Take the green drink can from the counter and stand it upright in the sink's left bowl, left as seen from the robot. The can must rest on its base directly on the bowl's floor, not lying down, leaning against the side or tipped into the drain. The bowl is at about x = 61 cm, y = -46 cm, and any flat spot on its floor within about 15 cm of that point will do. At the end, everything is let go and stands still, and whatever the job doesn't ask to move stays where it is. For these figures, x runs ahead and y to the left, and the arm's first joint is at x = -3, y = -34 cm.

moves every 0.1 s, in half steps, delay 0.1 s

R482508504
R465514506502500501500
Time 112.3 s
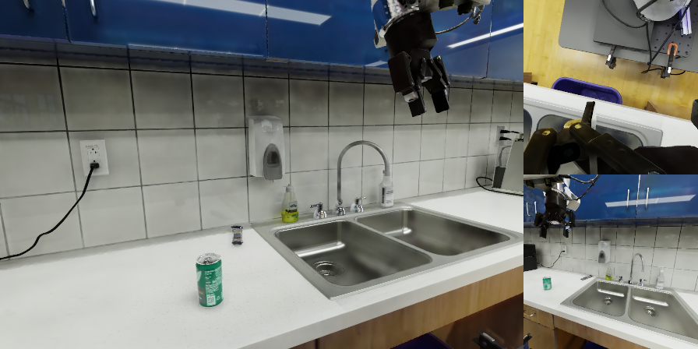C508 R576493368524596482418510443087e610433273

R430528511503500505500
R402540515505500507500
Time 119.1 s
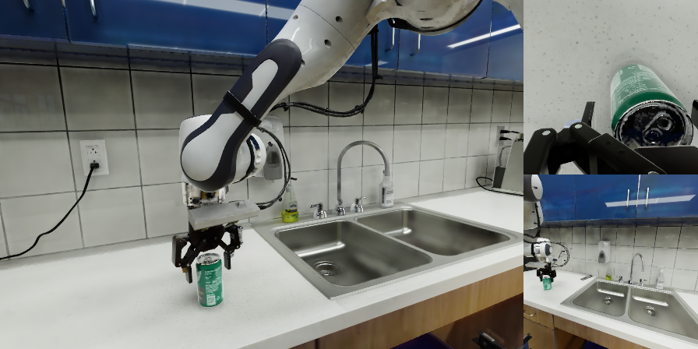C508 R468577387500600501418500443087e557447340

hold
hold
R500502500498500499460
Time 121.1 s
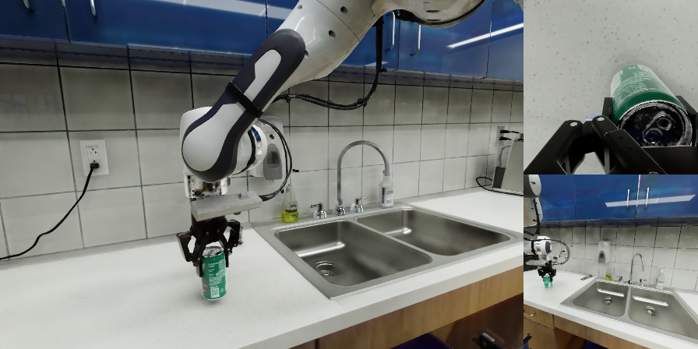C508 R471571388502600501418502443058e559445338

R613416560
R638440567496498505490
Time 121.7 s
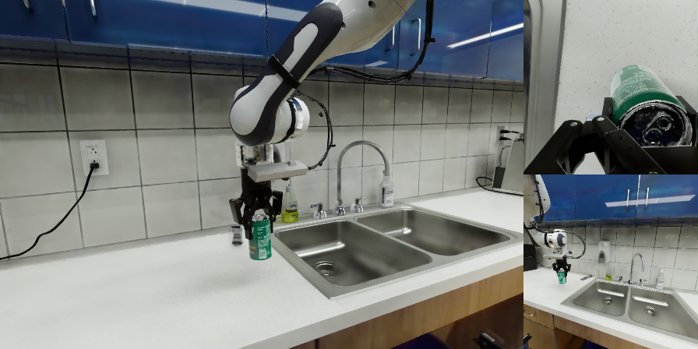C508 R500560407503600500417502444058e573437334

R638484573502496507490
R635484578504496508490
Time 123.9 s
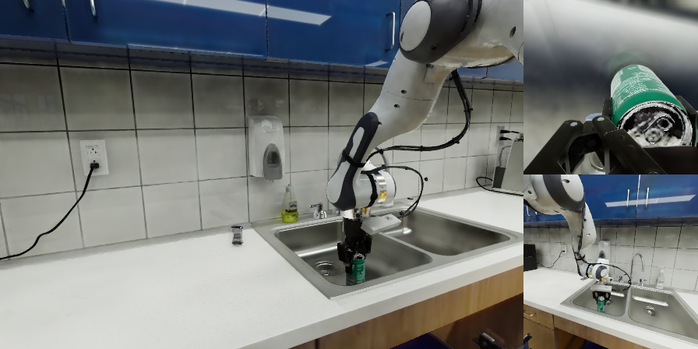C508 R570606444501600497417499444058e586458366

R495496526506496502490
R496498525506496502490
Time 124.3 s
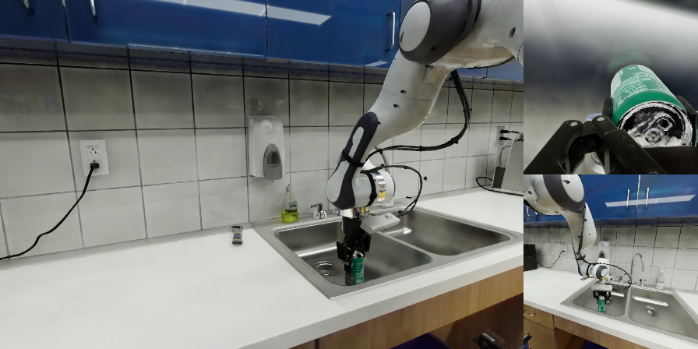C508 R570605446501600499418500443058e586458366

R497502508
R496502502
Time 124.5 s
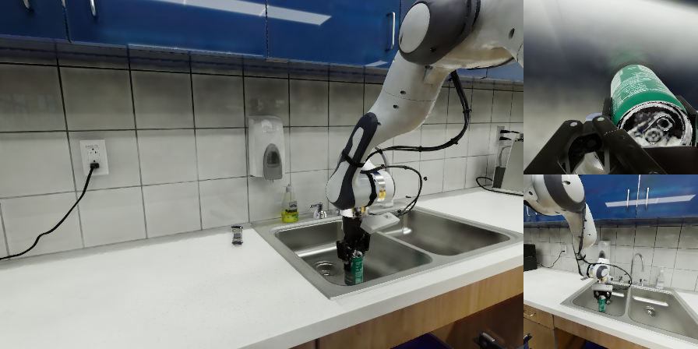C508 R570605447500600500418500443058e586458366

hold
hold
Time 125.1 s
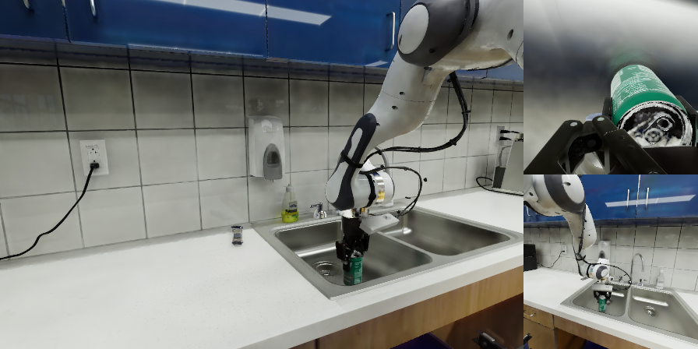C508 R570606447500600500418500443057e586459366

hold
R501504498
R501510498
R501514498
R501518498
R500522500
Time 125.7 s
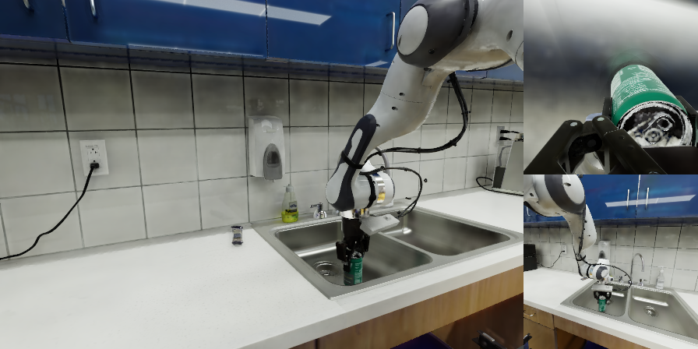C508 R570607447500600500418500443057e586459367

R500520500
R499522502
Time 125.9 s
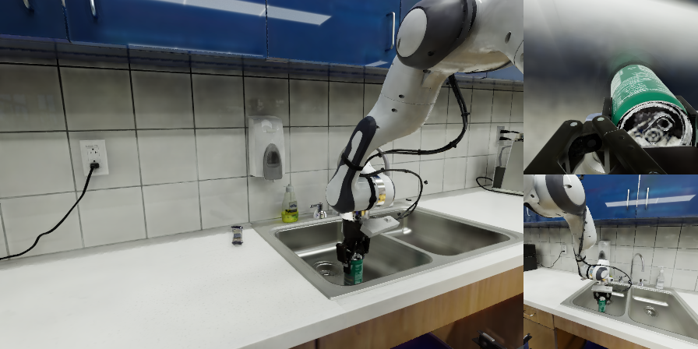C508 R570608447500600500418500443057e586460367

R498522503
R499522502
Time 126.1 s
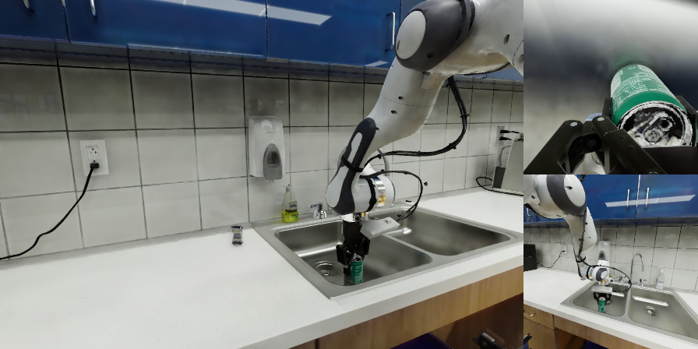C508 R570609447500600500418500443058e586460367

R500500500
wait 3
R500500500500500500529
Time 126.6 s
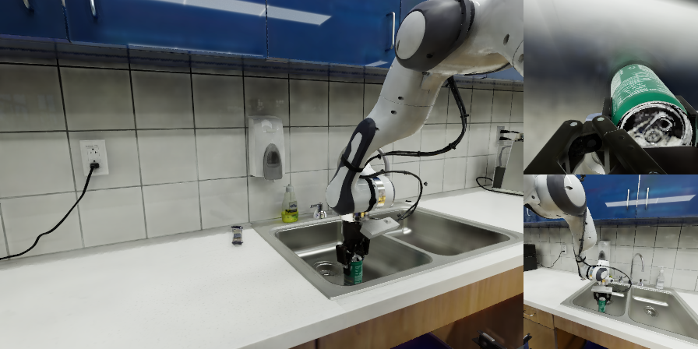C508 R570609447500600500418500443058e586460367

R500500500500500500529
R500500500500500500529
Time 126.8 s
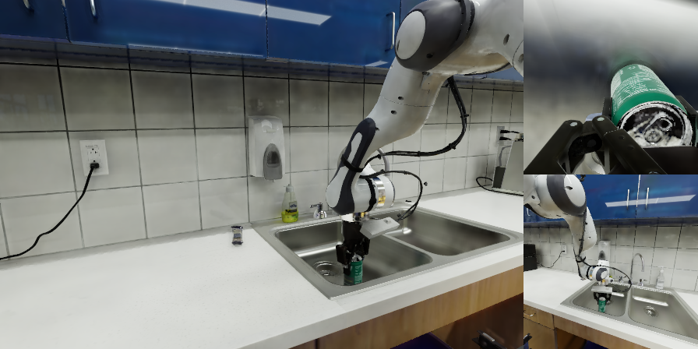C508 R570609447500600500418500443061e586460367

R501500498500500500522
R501502496500500500514
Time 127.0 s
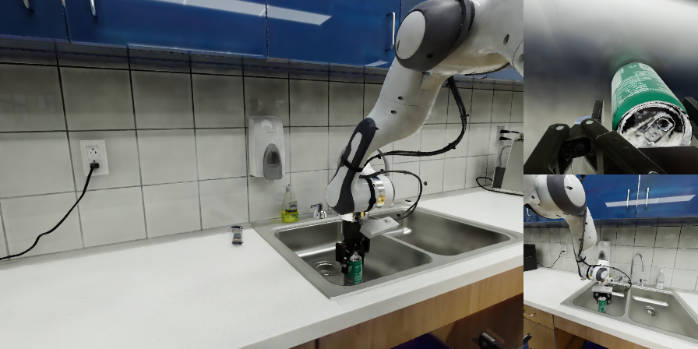C508 R570608447500600501418500443077e586460367

R501502496500500500505
R501502496
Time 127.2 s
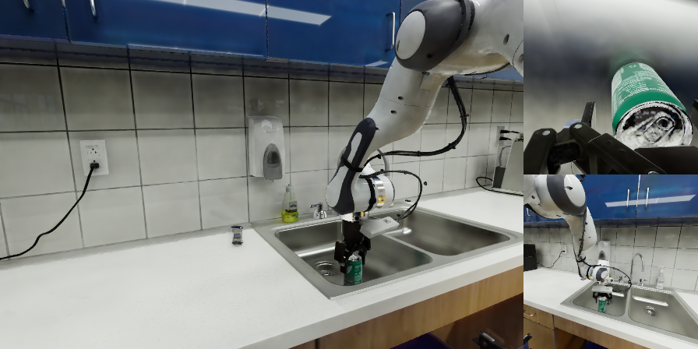C508 R570608447500600501418500443087e586460367

R501502496
R501502496
R501502496
R501502496
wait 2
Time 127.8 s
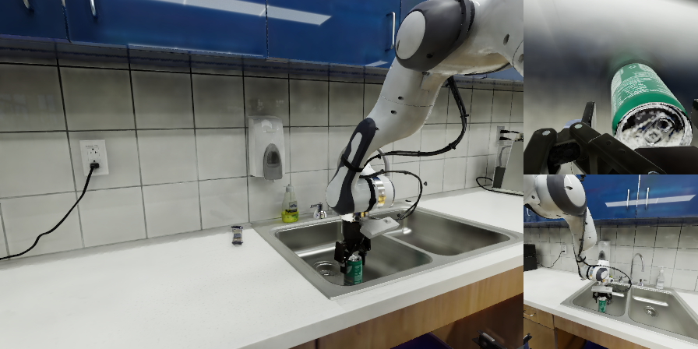C508 R570609447500600501418500443087e586460367

R501484498
R500466500
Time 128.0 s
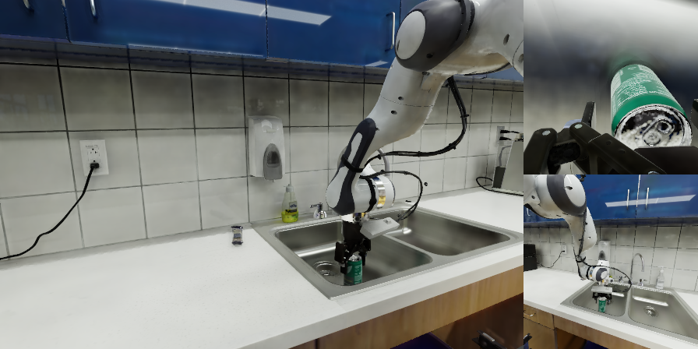C508 R570609447500600501418500443087e586460367

R500434500
R500408497
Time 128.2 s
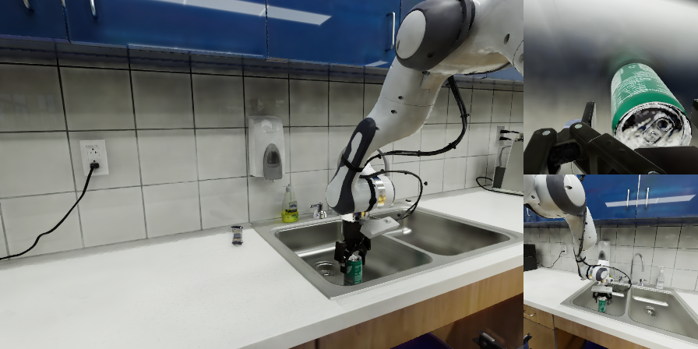C508 R570608448500600501418501443087e586460367

R502382491
R502366484
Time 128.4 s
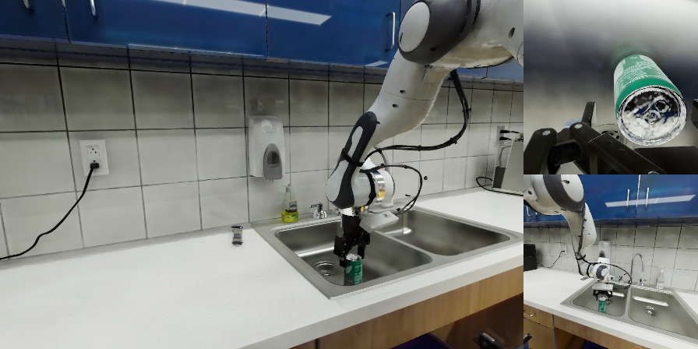C508 R569602449500600503418501443087e586457365

R502366478
R501374476
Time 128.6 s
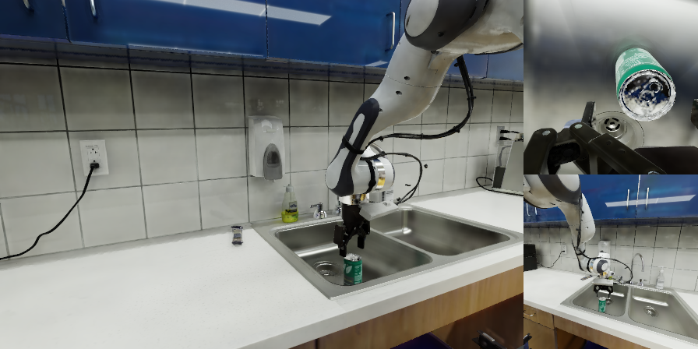C508 R570593450500600503418502443087e587452361

R500398474494500501500
R499420476494500501500
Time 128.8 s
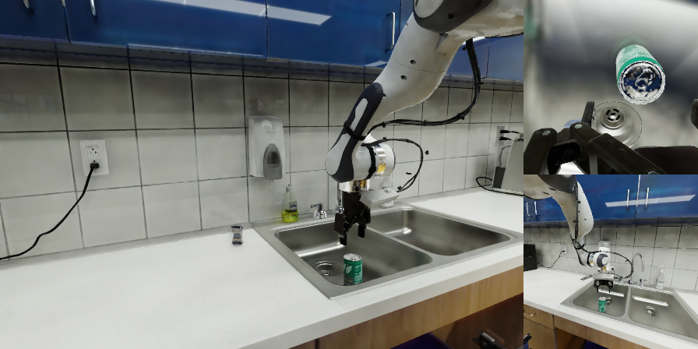C508 R570584450501600503418502443087e587448356

R497450478494500501500
R496472479494500501500
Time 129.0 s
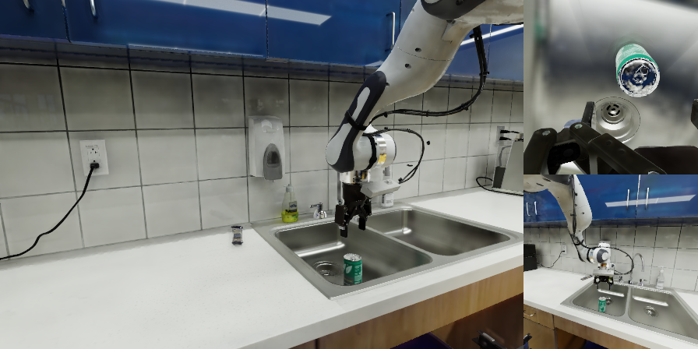C508 R570579449501600503418502443087e588445353

R496488482493500502500
R496492482493500502500
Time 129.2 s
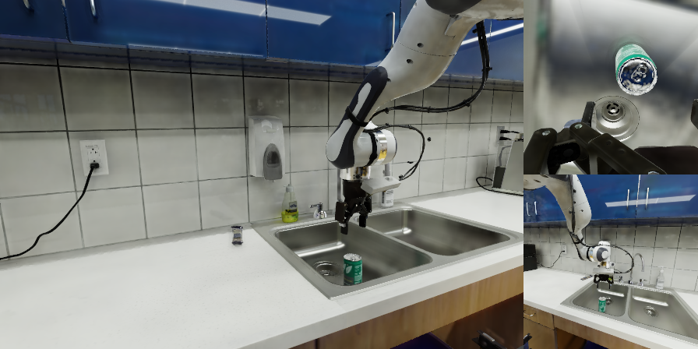C508 R570577449501600503418502443087e588444352

R497492485494500501500
R495490486
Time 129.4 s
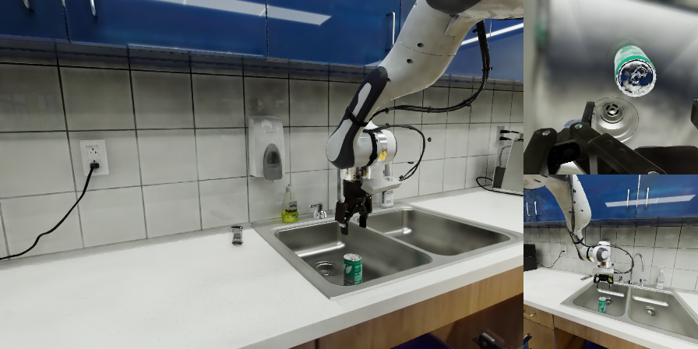C508 R570577448501600502418502443087e588444352

R497490490
R498490493
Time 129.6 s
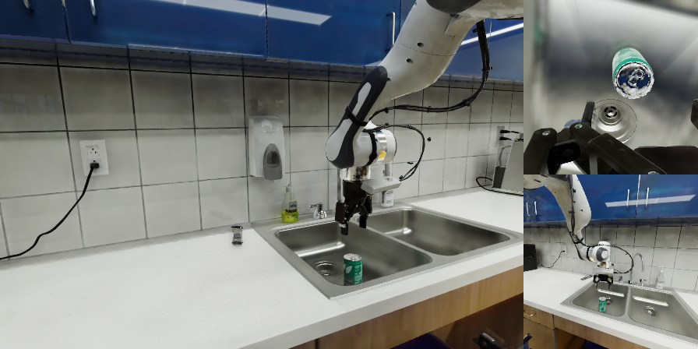C508 R570577447501600501418501443087e588444352

R500494497
hold
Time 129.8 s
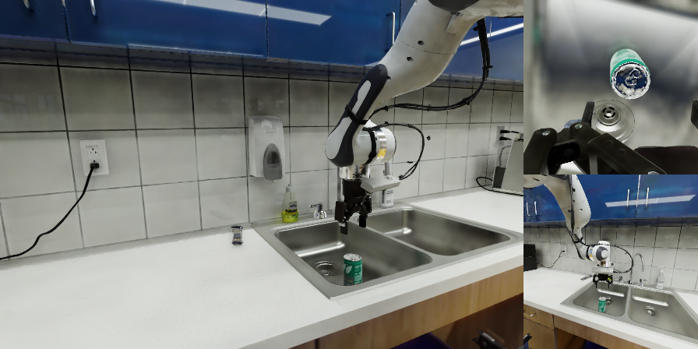C508 R569576447501600501418501443087e588443351

hold
hold
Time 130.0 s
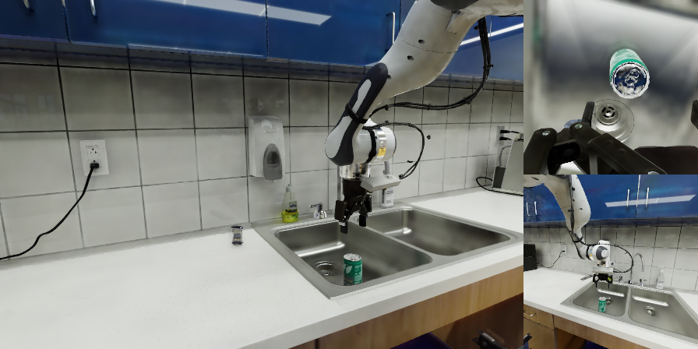C508 R569576447501600501418501443087e588443351

hold
hold
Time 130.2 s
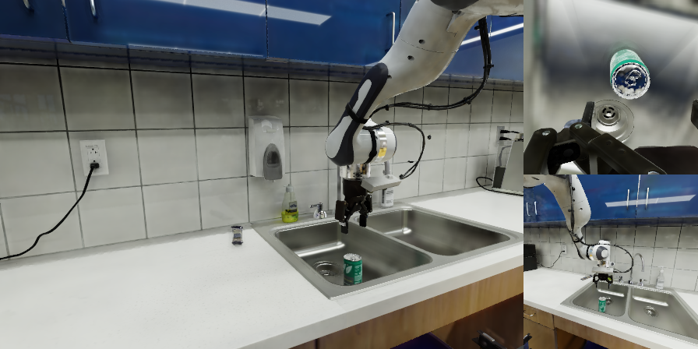C508 R570576447500600500418501443087e588443351

hold
hold
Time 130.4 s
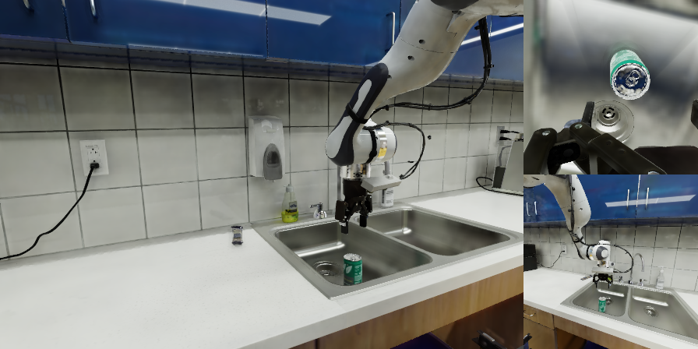C508 R570576447500600500418501443087e588443351

hold
hold
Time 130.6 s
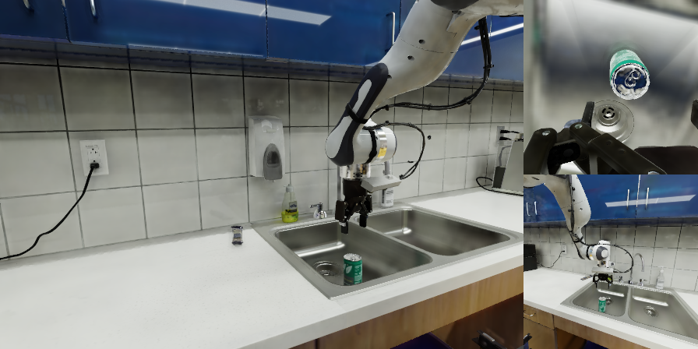C508 R570576447500600500418501443087e588443351

hold
hold
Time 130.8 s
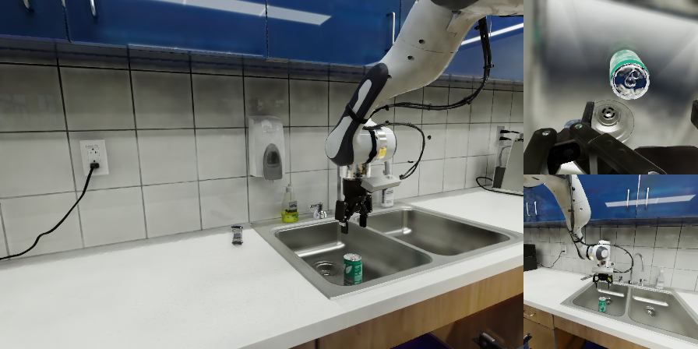C508 R570576447500600500418501443087e588443351

hold
hold
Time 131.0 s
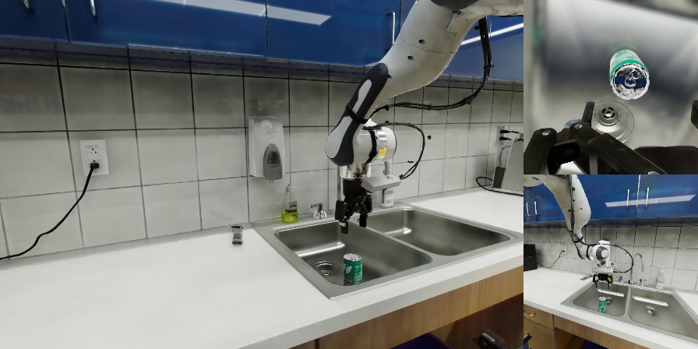C508 R570576447500600500418501443087e588443351

hold
hold
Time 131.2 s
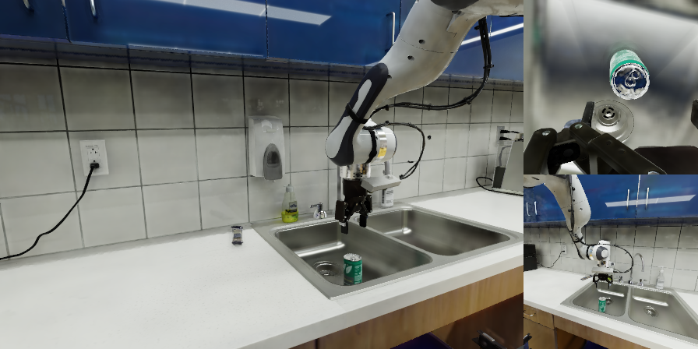C508 R570576447500600500418501443087e588443351

done
